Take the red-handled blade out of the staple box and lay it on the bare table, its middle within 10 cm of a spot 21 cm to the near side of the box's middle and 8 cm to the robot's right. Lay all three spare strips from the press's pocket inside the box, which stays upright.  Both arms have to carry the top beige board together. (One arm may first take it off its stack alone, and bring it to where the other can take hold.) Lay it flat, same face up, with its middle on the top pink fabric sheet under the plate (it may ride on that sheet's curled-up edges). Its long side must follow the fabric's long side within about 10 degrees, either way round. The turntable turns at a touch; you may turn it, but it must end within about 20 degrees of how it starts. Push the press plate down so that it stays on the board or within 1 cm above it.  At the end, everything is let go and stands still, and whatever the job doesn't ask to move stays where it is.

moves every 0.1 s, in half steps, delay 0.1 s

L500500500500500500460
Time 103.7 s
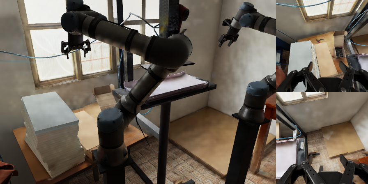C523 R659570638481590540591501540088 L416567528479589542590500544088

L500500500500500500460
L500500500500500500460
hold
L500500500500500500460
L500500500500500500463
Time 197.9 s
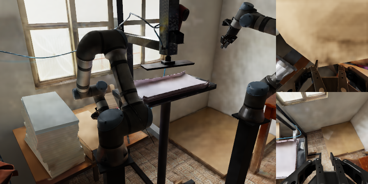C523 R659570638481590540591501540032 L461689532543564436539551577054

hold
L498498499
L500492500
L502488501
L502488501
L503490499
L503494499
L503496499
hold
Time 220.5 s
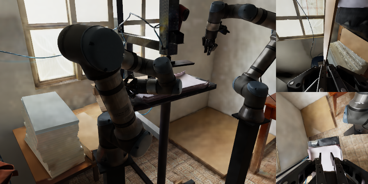C523 R617573596504594534532531411032 L475597504410515541510599486004

R473490440515552519500
R475488441515550519500
R475488441516550521500
R477488442516550521500
R477486442517548524500
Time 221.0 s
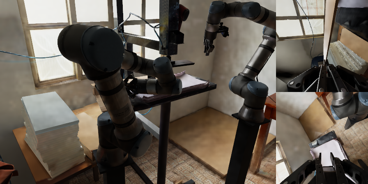C523 R613571587505591540504540408032 L475597504410515541510599486004

R479486443517546524500
R481486444516544526500
R482486445516544526500
R482484445516542528500
R483484447515540529500
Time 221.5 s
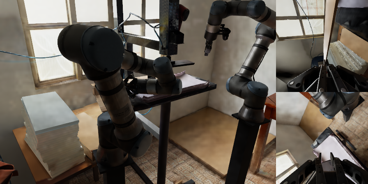C523 R610569578504588547477546414032 L475597504410515541510599486004

R483484447516540530500
R485484448516538530500
R487484449514536531500
R488484452514534531500
R490484453512532530500
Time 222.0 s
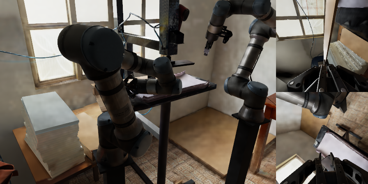C523 R608567570501585553453547426032 L475597504410515541510599486004

R489484455512530530500
R491484455512528530500
R490484457510528529500
R491484458509526531500
R492486461507524530500
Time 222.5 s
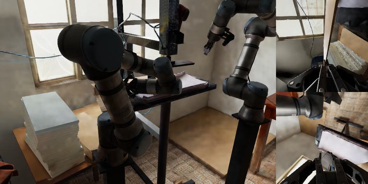C523 R606565564497581558435543437032 L475597504410515541510599486004

R493486463507522528500
R492486465507520528500
R494488466506518525500
R495488469506518525500
R496488471505516522500
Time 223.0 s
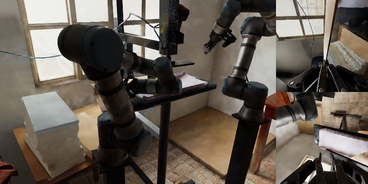C523 R605563558492578562422534447032 L475597504410515541510599486004

R497490474504514520500
R496490476503512517500
R496492480503510517500
R497492483502510514500
R498494486503508512500
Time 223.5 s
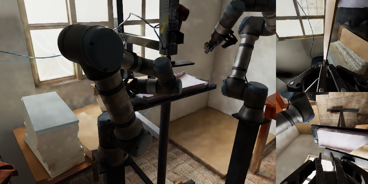C523 R605561554489576564416527453032 L475597504410515541510599486004

R499494488502506510500
R497496492501504507500
R498498495
hold
hold
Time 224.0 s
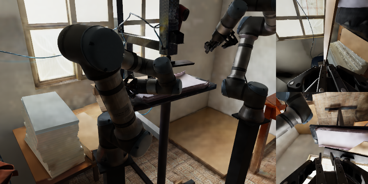C523 R604560553487575565413523456032 L475597504410515541510599486004

hold
hold
R493502497504496497500
R475506492510488494500
R446516483522476486500
R414528471536462477500
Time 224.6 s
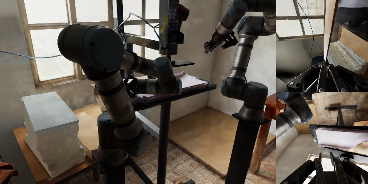C523 R603561552486574566414524455032 L475597504410515541510599486004

R380542459550450466500
R352558448564438455500
R332574438574430445500
R319590430582424436500
R314604425588422429500
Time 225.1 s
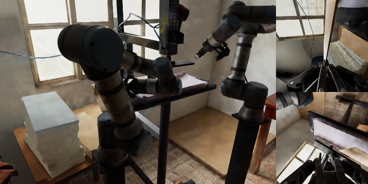C523 R585567546479558579434551445032 L475597504410515541510599486004

R316614422590422426500
R325622421588428425500
R341624425584434428500
R364620432577444433500
R392606443566454443500
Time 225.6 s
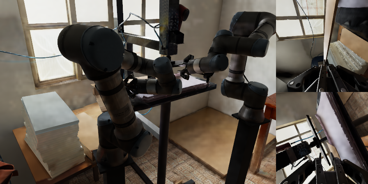C523 R558583534462530587481590461032 L475597504410515541510599486004

R422582460550466457500
R451556474532478471500
R471534486519488485500
R485518495509494491500
R494510499504498495500
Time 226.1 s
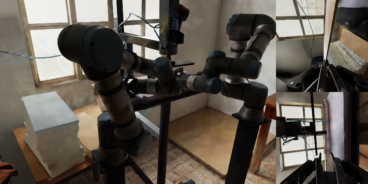C523 R547595528452518586506598482032 L475597504410515541510599486004

R497506501
hold
hold
hold
hold
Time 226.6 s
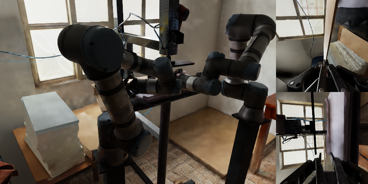C523 R546596528451518586508598484032 L475597504410515541510599486004

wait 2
R485502522
R460508563498500499500
R449508586
R456506577
R470502557
R482498532
R492498516
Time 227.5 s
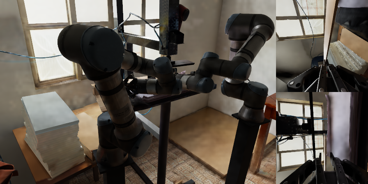C523 R540597537452519586508598484032 L475597504410515541510599486004

R497496507
R498496504
hold
hold
hold
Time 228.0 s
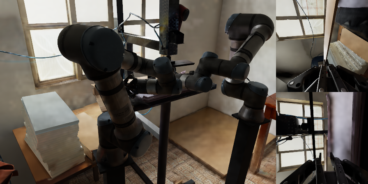C523 R540597539452519586508598483032 L475597504410515541510599486004

R501500498500500500468
R501500498500500500468
R501502498500500500468
hold
R500502500500500500480
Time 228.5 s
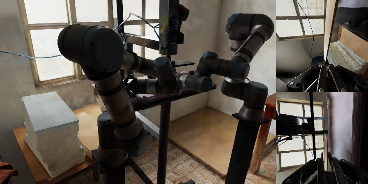C523 R540597539452519585508598483013 L475597504410515541510599486004

R500502500500500500495
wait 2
R502502501 L502500501
R504502502 L504500502
R508502506 L508500506
R513502511 L514500509
R520500514 L521502512
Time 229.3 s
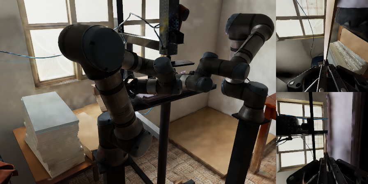C523 R540597539452518585508598483004 L476597504410515541510599486004

R524500519 L525502517
R530500521 L531504519
R534502526 L535504524
R528500520 L529504518
R530502521497500501496 L531504519
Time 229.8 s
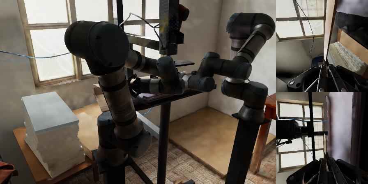C523 R544598542452518586508598484004 L479597507410515541510599486004

R532502522 L532504520
R524500519 L525504517
R528502520 L529504518
R531502524 L531504519
R524500519 L525502517
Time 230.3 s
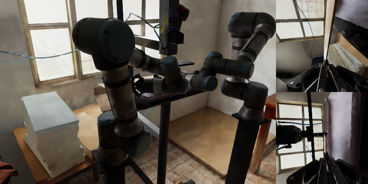C523 R548598545451519585508598483004 L484598510410515541510599486004

R528500520 L529504518
R532502522 L531504519
R524500519 L525504517
R528502520498498499496 L529504518
R531502524 L532504520498498499497
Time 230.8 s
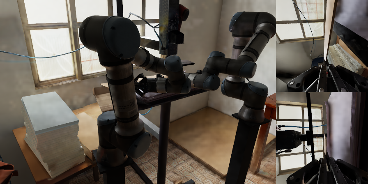C523 R552599548451519585508598483004 L488598513410515541510599486004

R524502519 L525502517
R528502520 L529504518
R530502521 L531504519
R525500517 L525504517
R528502520 L529504518
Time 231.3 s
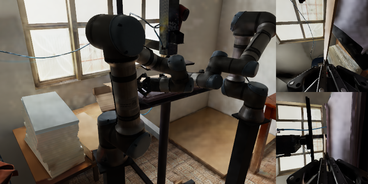C523 R556599551451520585509598482004 L492599516410515541510598485004

R532502522 L531504519
R524500519 L526504515
R528502520 L529504518
R532502522 L531504519
R524502519 L525502517
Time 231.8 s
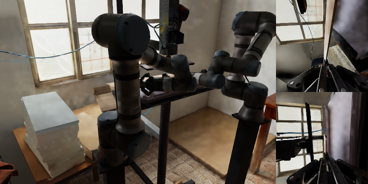C523 R560600554451520585509598482004 L496600518410515540510598485004

R528502520 L529502518
R531502524 L531504519
R524500519 L525504517
R528502520 L529504518
R532502522 L532504520
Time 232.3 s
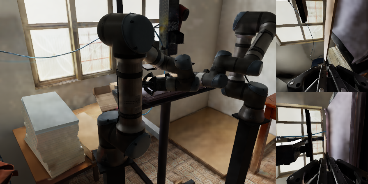C523 R565600557451520585509598482004 L501600521410515540510598485004

R524502519 L526502515
R528502520498500499496 L529504518498500499497
R529502523 L531504519
R524502519 L525504517
R528502520 L529504518
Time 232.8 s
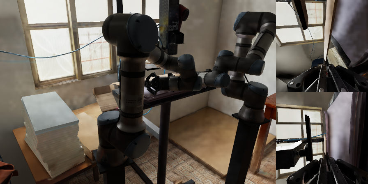C523 R569601559451520585509598482004 L505601524410516540510598485004

R532502522 L532504520
R524502519 L526502515
R528502520 L529504518
R530502521 L531504519
R524502519 L525504517
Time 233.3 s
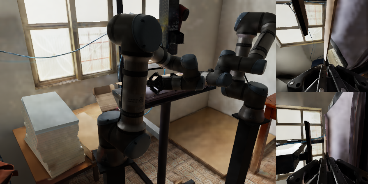C523 R573601562451521585509598481004 L509601527410516540511598485004

R528502520498498499496 L529504518498498499497
R532502522 L532504520
R524502519 L526502515
R528502520 L529504518
R530504521 L531506519
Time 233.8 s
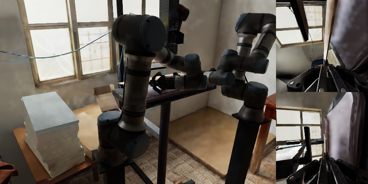C523 R577602565450522584509598481004 L513602530410517540511598484004

R524502519 L525504517
R526506519 L527508518
R528508520 L529510518
R532514522 L532514520
R532516525 L534518521
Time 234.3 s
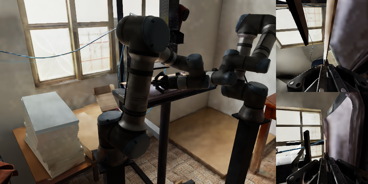C523 R581603568450522584510598480004 L517603532410517539511598484004

R532520525 L534522521
R531522524 L532524520
R524520519 L525522517
R523520516 L524522514
R522518515 L523520513
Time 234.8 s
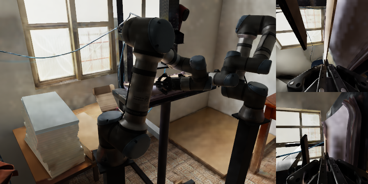C523 R586606572450522584510598480004 L522606536410517539511598484004

R520518514 L521520512
R516514512 L517516511
R514514511 L515516510
R513514511498498499496 L514514507498498499497
R513512511 L514514507
